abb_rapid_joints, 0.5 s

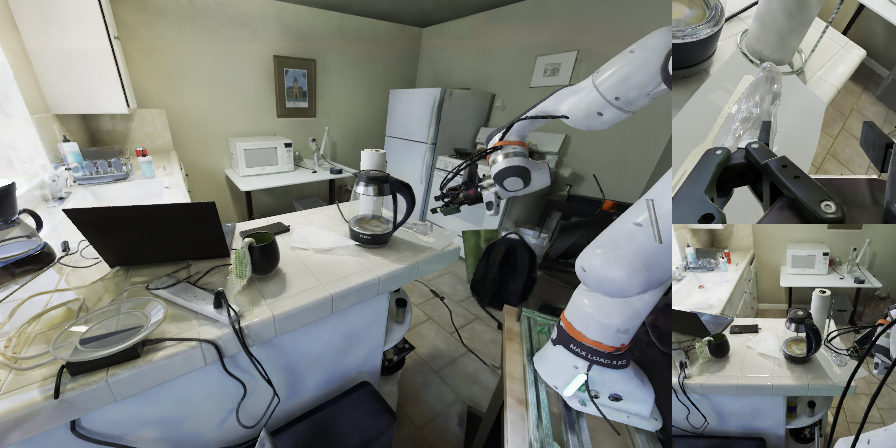R joints -32 -15 -13 -151 105 148 27, 427 -318 425, 87 -9 -49, 8 -94 32, 73. Camera 269 674 771, 46 -79 -42, -86 -51 1
MoveAbsJ [-31.6,-14.6,-12.9,-150.8,104.8,148.0,26.7], vmax, fine, tool0;
g_MoveTo 72.8;

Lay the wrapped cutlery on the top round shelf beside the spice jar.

MoveAbsJ [-31.0,-18.5,-13.5,-156.9,108.9,146.4,36.3], vmax, fine, tool0;
g_MoveTo 72.3;
